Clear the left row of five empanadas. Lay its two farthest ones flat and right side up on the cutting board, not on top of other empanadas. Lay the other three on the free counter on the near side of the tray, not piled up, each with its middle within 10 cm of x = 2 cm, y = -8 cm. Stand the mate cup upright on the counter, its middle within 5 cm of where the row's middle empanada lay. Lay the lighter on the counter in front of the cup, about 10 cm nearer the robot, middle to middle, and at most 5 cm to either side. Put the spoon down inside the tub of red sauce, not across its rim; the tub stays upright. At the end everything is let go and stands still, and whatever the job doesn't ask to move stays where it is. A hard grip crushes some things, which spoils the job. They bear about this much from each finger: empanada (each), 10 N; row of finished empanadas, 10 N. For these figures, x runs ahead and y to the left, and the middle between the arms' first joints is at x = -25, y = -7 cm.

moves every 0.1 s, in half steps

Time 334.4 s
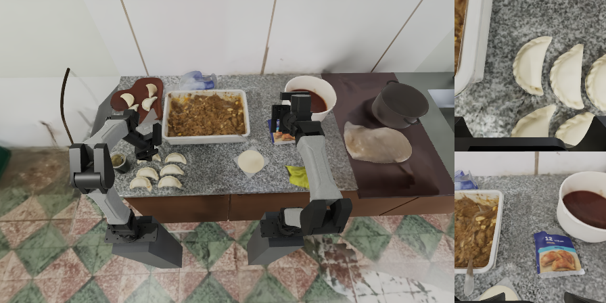C560 R560693388495566575600502505073 L421738378543590505513499401045

L573460486500466500500
L614468481500452500500
L646488473500440500500
L649508467496428502500
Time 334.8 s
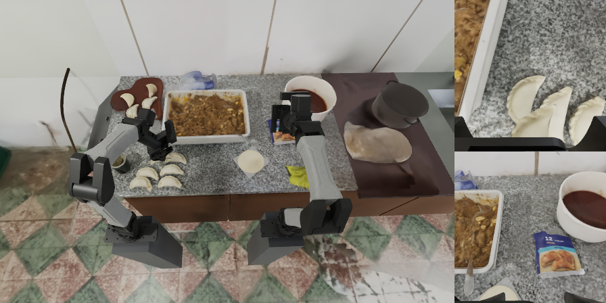C560 R560693388495566575600502505073 L440732374542590512528500404045

L642516474496418502500
L638514484499414501500
L641508490504412501500
L641510490504410501500
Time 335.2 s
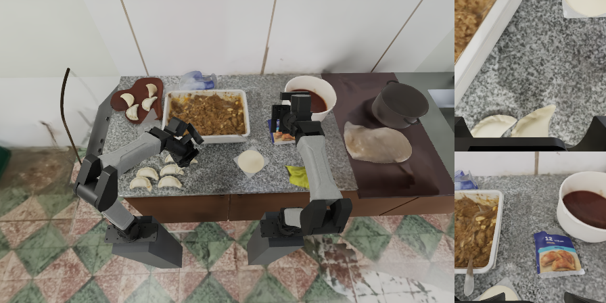C560 R560693388495566575600502505073 L461732368536591521553498416045

L646512494501410501500
L646512497504410501500
L641510496504412501500
L635512487504414501500
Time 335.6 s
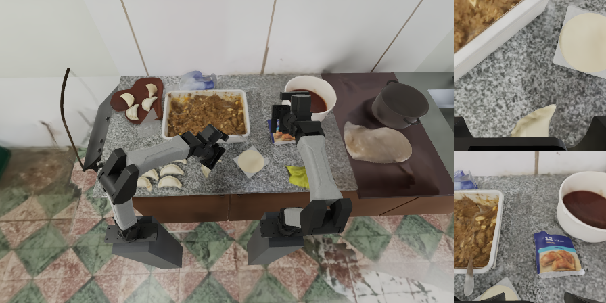C560 R560693388495566575600502505073 L490731364526590534582498443045

L604534485502424504500
L575556485500432506500
L529576489499450510500
L505584494499464510500
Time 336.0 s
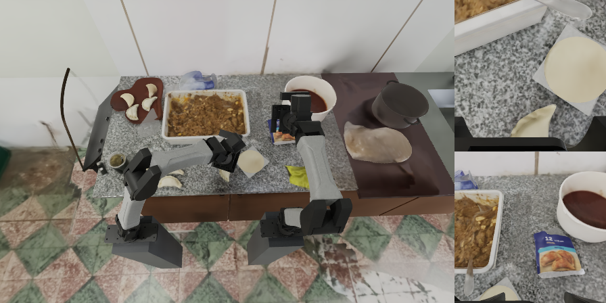C560 R560693388495566575600502505073 L505735361518590539593497465045

L493572502502476510500
L493562502503484506500
L496554502503490506500
L496550502503494506500
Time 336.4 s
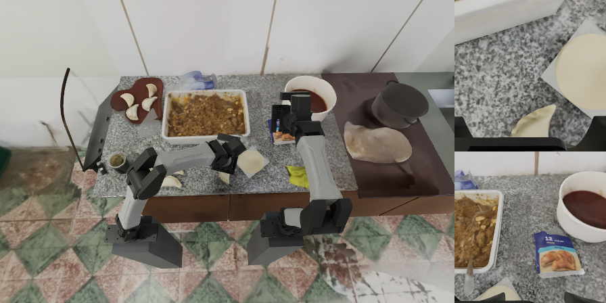C560 R560693388495566575600502505073 L504742361513591540596498474045

L499542501503496506500
L496538502503498506500
L496536502503498506500
L494538500502498507500
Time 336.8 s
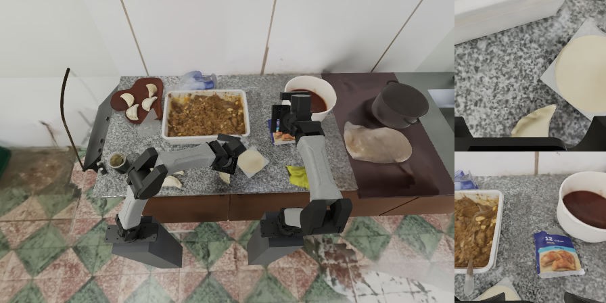C560 R560693388495566575600502505073 L504742362513590541597498474045

L494536497502498507500
L494536497502498507500
L493532499502498507518
L496520499500498506518
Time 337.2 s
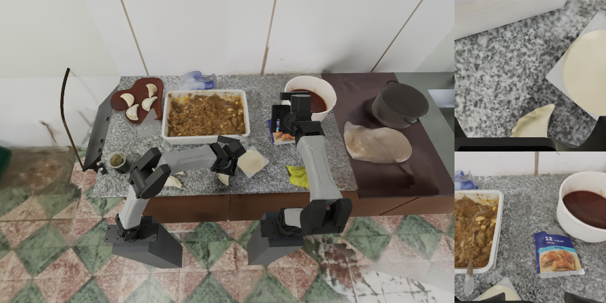C560 R560693388495566575600502505073 L503747362510591541597501475058

L500506500501500501512
hold
L504498498
L501500496
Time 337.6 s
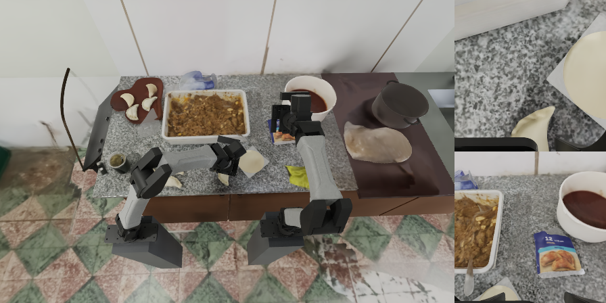C560 R560693388495566575600502505073 L503747363510590542597501476064

L500500494
L498500496
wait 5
L500470500
L499442499500504500500
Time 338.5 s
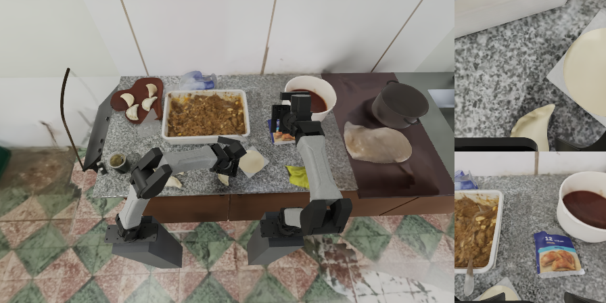C560 R560693388495566575600502505073 L503747362509590542597501475064

L466420501500520500500
L439402506500536497500
L394418507500556497500
L359452513497568500500
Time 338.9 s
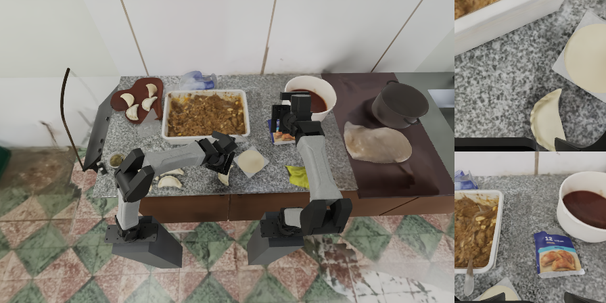C560 R560693388495566575600502505073 L492736361515591539592502460064

L345486513497574503500
L355502512499580501500
L366498511500582497500
L373490515504582493500
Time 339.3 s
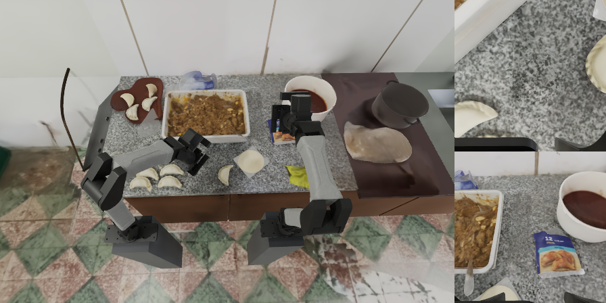C560 R560693388495566575600502505073 L463738362521594527575502434064

L373488518505592491500
L370492515504602493500
L369496508501608496500
L367500498500610497500
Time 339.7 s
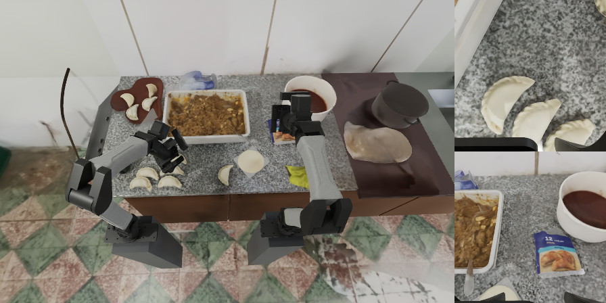C560 R560693388495566575600502505073 L439738366532593517545501410064

L382500488497600497500
L398500486498590496500
L428498492498576496500
L445494500500562494500
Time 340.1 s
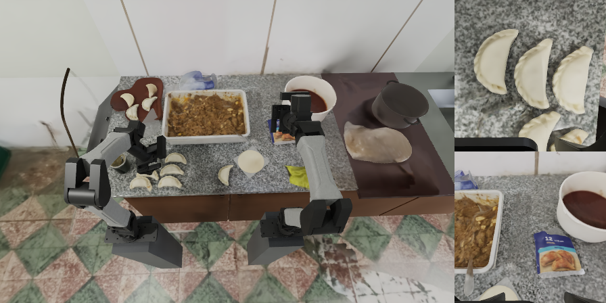C560 R560693388495566575600502505073 L422740364535594501509498400064

L472490504503544494500
L490490505503528494500
L500490503503516494500
L503490506501508496500
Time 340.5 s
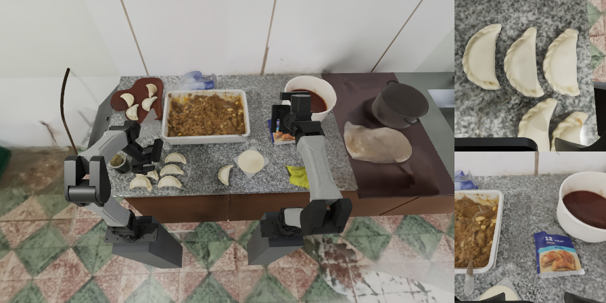C560 R560693388495566575600502505073 L419740364535594497495498400064

L502490507501504496500
L503490508
L500492508
L500496506
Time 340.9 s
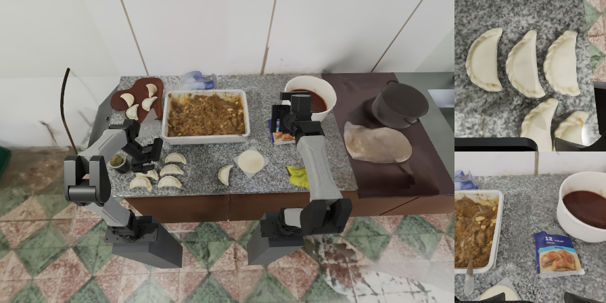C560 R560693388495566575600502505073 L419739365536593497493499400064

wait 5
L499506499
L499510499
L497516497500502500500
L496522496
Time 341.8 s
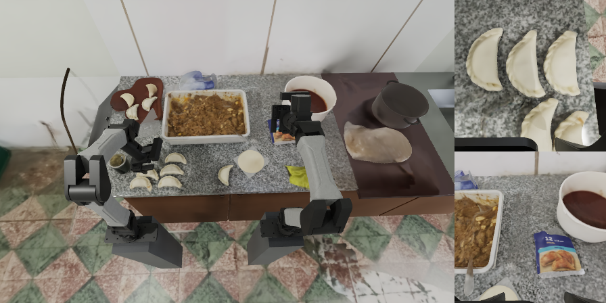C560 R560693388495566575600502505073 L419739365537593496493499400064

L496528493
L497524492
L500524494
L500524497
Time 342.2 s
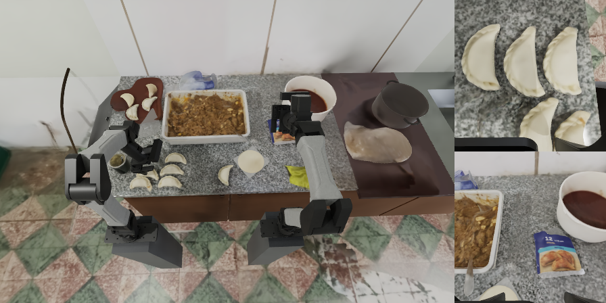C560 R560693388495566575600502505073 L419741365537593496493499400064

L498526496
L500522494
L500516494
L500512494
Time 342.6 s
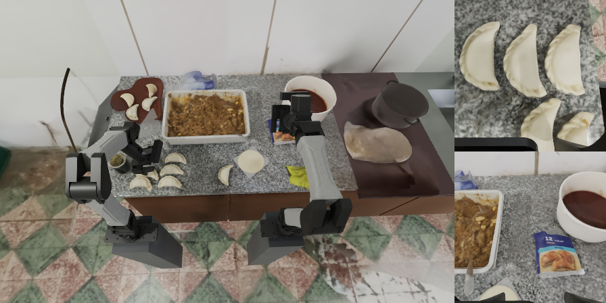C560 R560693388495566575600502505073 L419743365537593496493499400064

L500510494
L500510494500502500495
L500508497500502500495
L500506500500502500495
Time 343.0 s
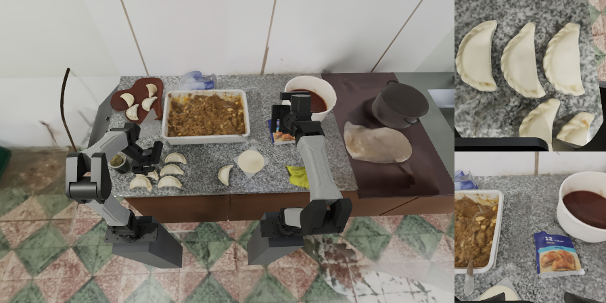C560 R560693388495566575600502505073 L419744364537593496492499400057

L500502503500500500495
L501502501500500500495
L500500500500500500495
L500500500500500500495
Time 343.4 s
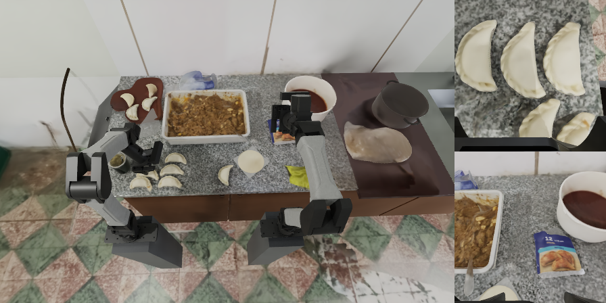C560 R560693388495566575600502505073 L419744364537593496492499400050

L500500500500500500495
L500500500500500500495
L500500500500500500519
L500500500500500500518
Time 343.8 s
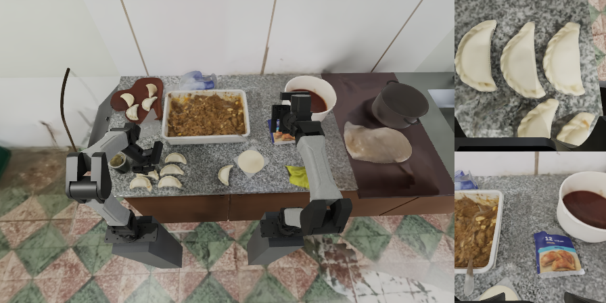C560 R560693388495566575600502505073 L419744364537593496492499400051

L500500500500500500510
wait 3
L500506500
L500512500
L500518500
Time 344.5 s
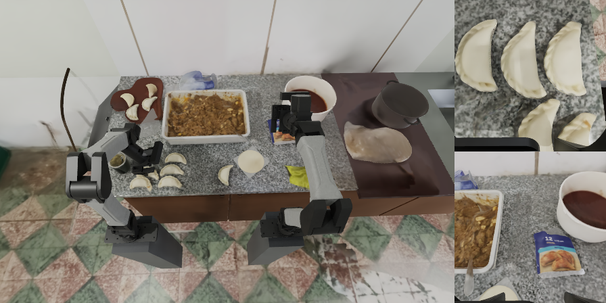C560 R560693388495566575600502505073 L419744365537593496492499400063

L500520500
L500520500
L500518503
L500512503
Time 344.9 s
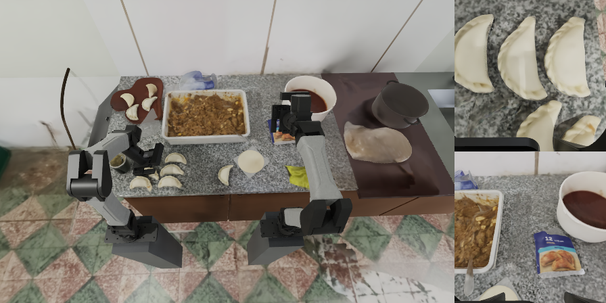C560 R560693388495566575600502505073 L419748364537593496492498400063

L500506503
hold
hold
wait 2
L501502499500500500495
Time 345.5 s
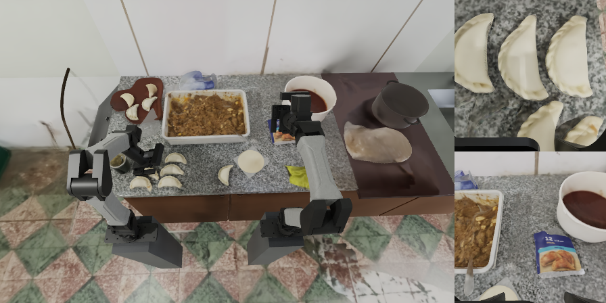C560 R560693388495566575600502505073 L419748365537593496492499400062

L500502500500500500495
L500500500500500500495
L500500500501500501495
L500500503501500501495
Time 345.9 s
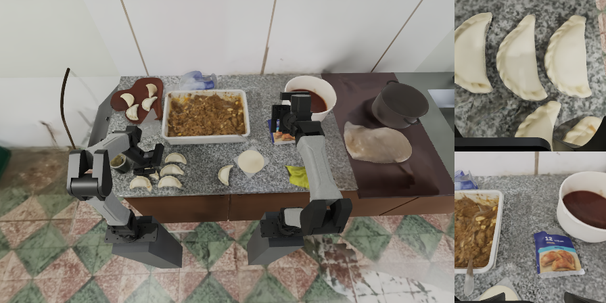C560 R560693388495566575600502505073 L419749364537593495492498400055

L499500501501500501495
L500498503503500500495
L500498503503500500495
L500498503501500501495
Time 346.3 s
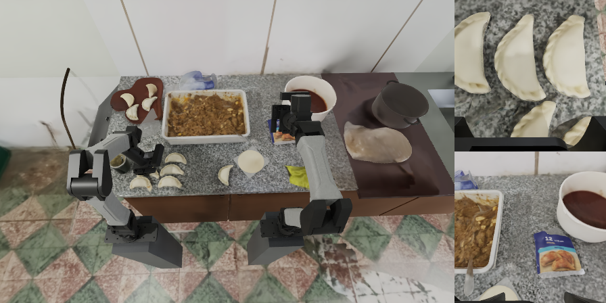C560 R560693388495566575600502505073 L419749364537593495492498400044

L500498506503500500495
L500498506503500500495
L499478504503500500495
L499458504503500500508
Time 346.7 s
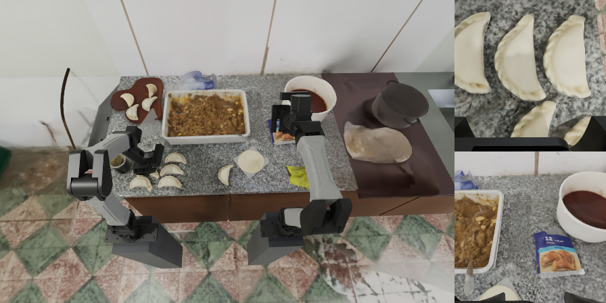C560 R560693388495566575600502505073 L419749364537593495492498400043

L499442504
L500428506
L500444500
L501466490
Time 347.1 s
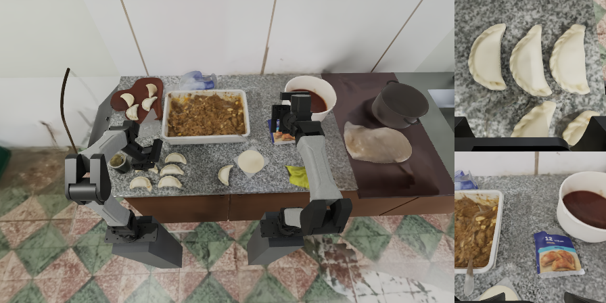C560 R560693388495566575600502505073 L419741367537593499492503400043

L499484483492500500500
L501488484492500500500
L500488489
L500488492
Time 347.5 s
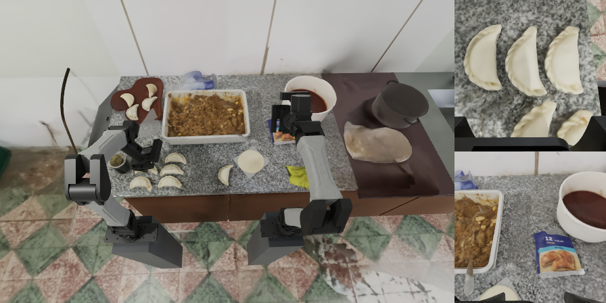C560 R560693388495566575600502505073 L419741365537593497492500400043

L500490497
L500492497
L500496500
hold
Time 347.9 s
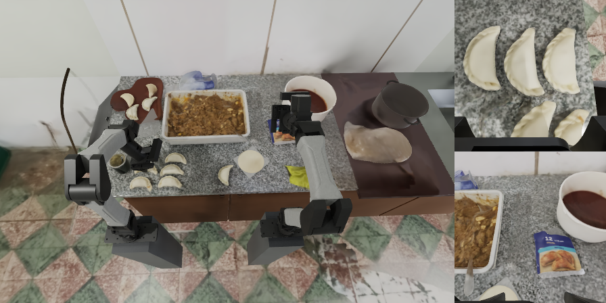C560 R560693388495566575600502505073 L419740365537593496492499400043

hold
hold
hold
L514476502503490500500
L528454502503480500500
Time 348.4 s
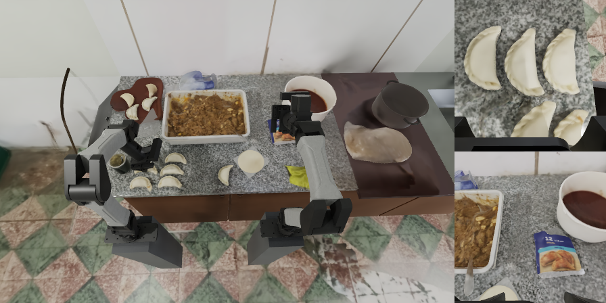C560 R560693388495566575600502505073 L419739365537593496493498400043

L578454502503450500500
L622466499500424500500
L651490497497404500500
L657506499496388499500
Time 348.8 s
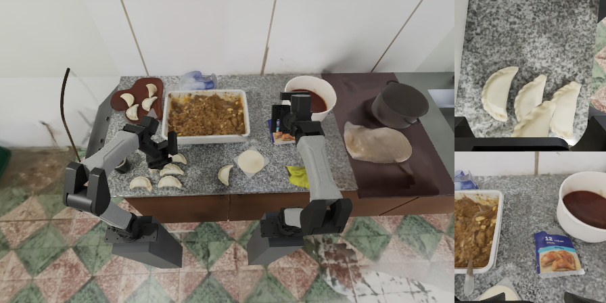C560 R560693388495566575600502505073 L439731364536593508520501402043

L653516504496376499500
L652516511499370499500
L653516518500370497500
L659510526506370497500
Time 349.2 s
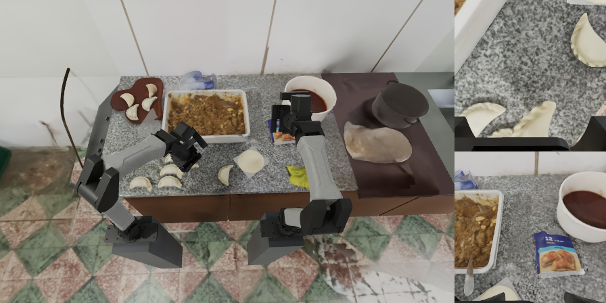C560 R560693388495566575600502505073 L461733362527594520560500420043

L648512527507374496500
L634522521506378497500
L581548513503406500500
L537570507500434503500
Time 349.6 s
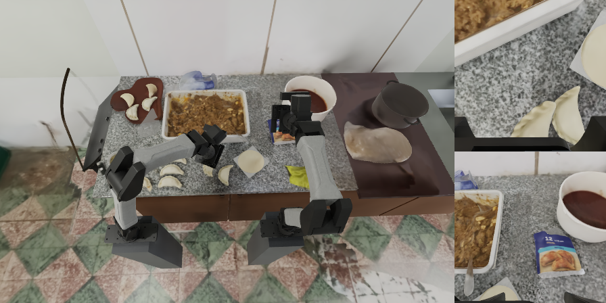C560 R560693388495566575600502505073 L488735364515593534593499463043

L500576500499458504500
L492572503502472504500
L493562502500482503500
L497552506501490501500
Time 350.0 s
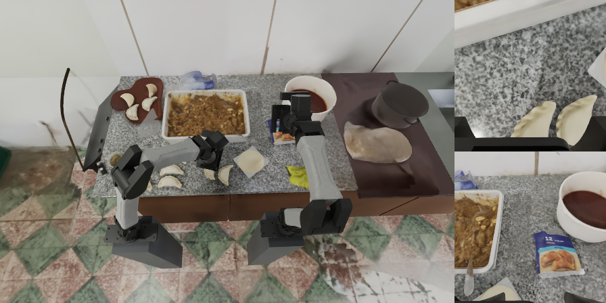C560 R560693388495566575600502505073 L487742364509593535597500476043

L500540506501494501500
L499532504
L496530502
L494530500
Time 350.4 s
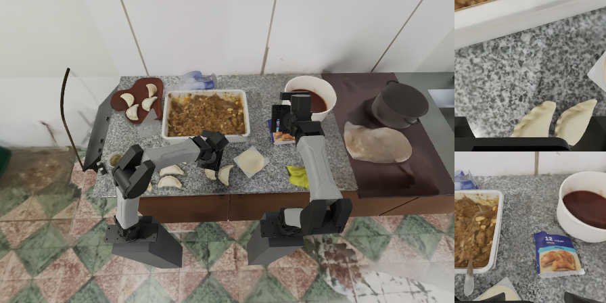C560 R560693388495566575600502505073 L488743365509593536597499477043

L493530499
L491532497499496504500
L491528497499496504518
L494518497497498503518
